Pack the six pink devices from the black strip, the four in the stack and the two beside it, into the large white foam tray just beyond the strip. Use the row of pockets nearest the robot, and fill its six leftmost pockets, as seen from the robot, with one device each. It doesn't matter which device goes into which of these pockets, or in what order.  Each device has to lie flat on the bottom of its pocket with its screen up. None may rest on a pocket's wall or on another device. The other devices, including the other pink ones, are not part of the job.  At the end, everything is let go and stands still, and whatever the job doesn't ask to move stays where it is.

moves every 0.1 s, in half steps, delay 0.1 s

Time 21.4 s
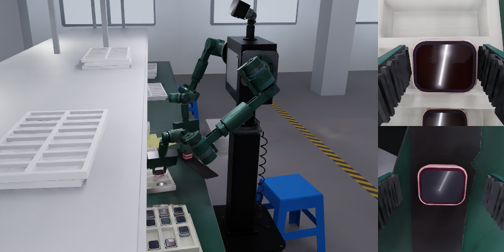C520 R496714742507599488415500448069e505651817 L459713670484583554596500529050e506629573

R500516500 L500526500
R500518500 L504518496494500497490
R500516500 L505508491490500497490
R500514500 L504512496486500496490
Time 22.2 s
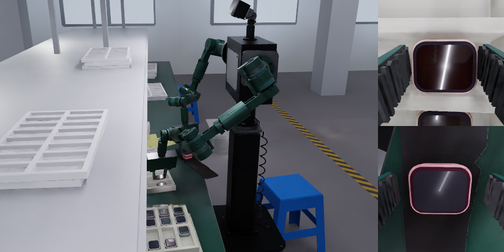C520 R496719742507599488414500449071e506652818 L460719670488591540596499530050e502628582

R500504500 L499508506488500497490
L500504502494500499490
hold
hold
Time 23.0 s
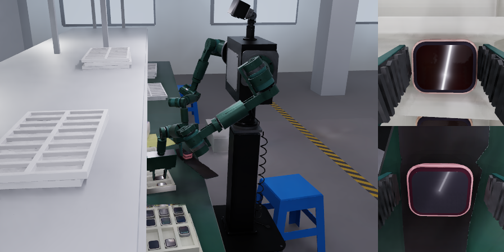C520 R496720742507599488414500449066e506652818 L460721671490594534595500530052e500627588

R500500500500500500481 L498498500500500500507
R500500500500500500492
R500488500500500500492 L500492502
R500478498500500500493 L500486502
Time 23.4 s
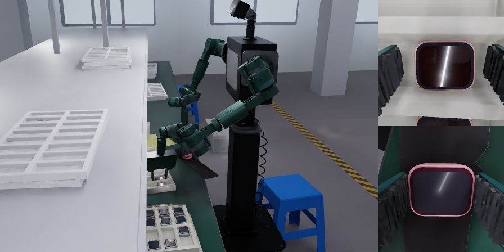C520 R496720742507599489414500448051e506652818 L460721671490594534595500530063e500627588

R495462493 L500474500
R485446486498502502490 L500462498
R460454459492506503490 L498458498
R439464437488510503490 L500458496
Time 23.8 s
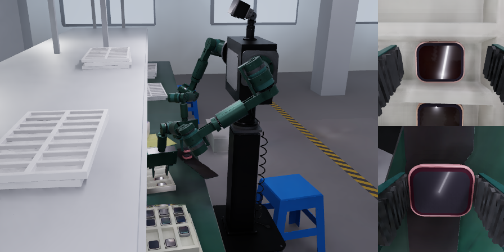C520 R494712740507599487414499449051e503651815 L461715670490594533596499529063e499625585

R424474423483512504490 L512460481
R417482414479512506490 L524464468
R414486410477514503490 L538464450
R415490412477514503490 L547464439
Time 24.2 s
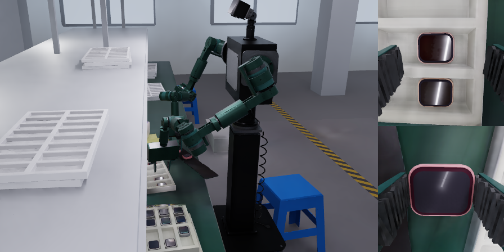C520 R477707723502596474410490458050e499648806 L465706666490594533596500529062e499622577

R417496414477514503490 L552464435
R421498417478512501490 L552466433e538504428
R433506432480510502490 L545472439e539504436
R446510446482510502490 L540478448
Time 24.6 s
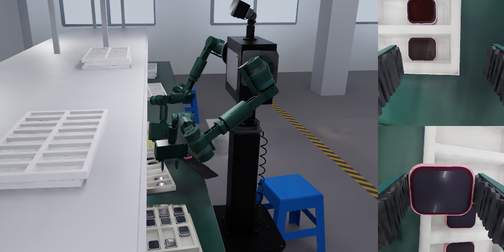C520 R460706705496591458407482469050e497646797 L476698653490594534596500529062e505621562

R466520466494506501490 L531482459
R484532484 L524486466
R495526493508500503490 L516492480
R498516500513500506490 L510494487
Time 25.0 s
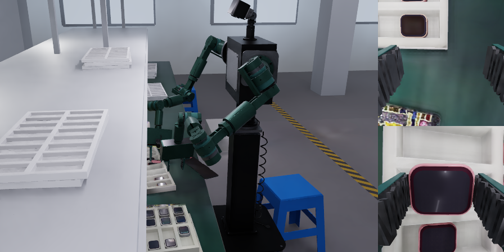C520 R453712699494589455406480473050e496644791 L482695645490594533596500529062e510620553

R498506500508500503490 L503496492
hold
hold
hold
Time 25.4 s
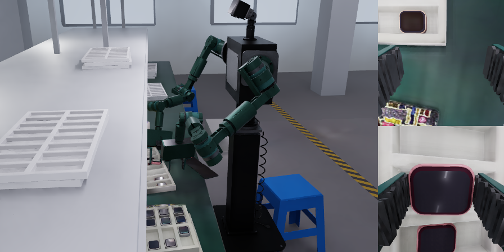C520 R453713698493591459406479472050e496643788 L483694644490594533596500529062e510620552

hold
R500506498
R498510498
R498520500502502500490
R498528500
R498520504506502499490
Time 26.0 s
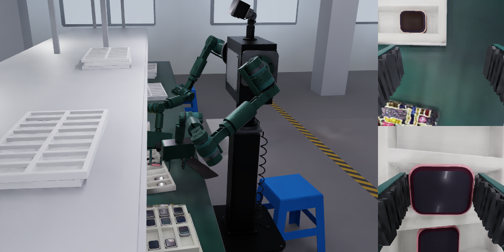C520 R453716698492591460406480472050e496643787 L483694644490594533596500529062e510620552

R497508510510502497490
R497508506517502496490
R498512500523504497490
R497510494523502497490
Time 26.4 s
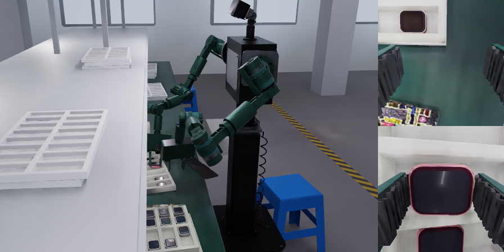C520 R452719699494595469405485473050e494639781 L483694644490594533596500529062e510620552

R499512494521500496490
R499510492514500498490
R497504492512502499490
R498502498506502499490
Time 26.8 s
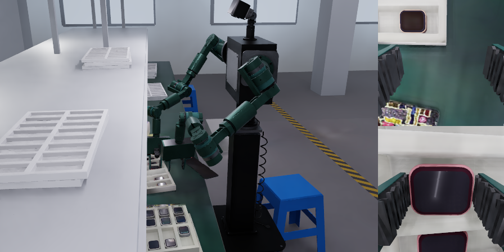C520 R452722699496599484405491472050e492631770 L483694644490594533596500529062e510620552

hold
hold
hold
hold
R500500500500500500514
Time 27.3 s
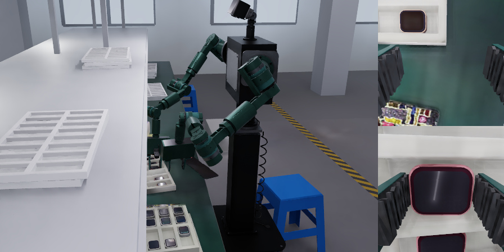C520 R452722699496599485404492472050e491628767 L483694644490594533596500529062e510620552

R500500500500500500514
R500500500500500500508
hold
R502488500
